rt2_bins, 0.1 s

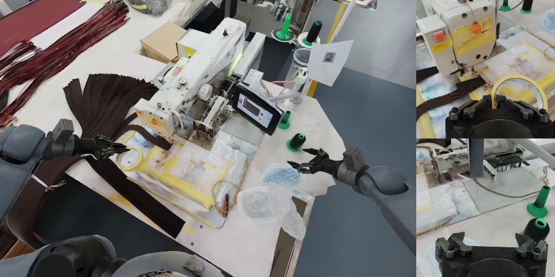R 603 -140 118, 32 67 -67, 90 -44 -1, 87. L 301 437 167, 56 -40 -72, -58 -81 1, 9. Camera 130 1 862, 44 24 -87, 47 -88 0

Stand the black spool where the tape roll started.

0 137 122 126 130 128 125 37 126 139 126 128 129 136 255
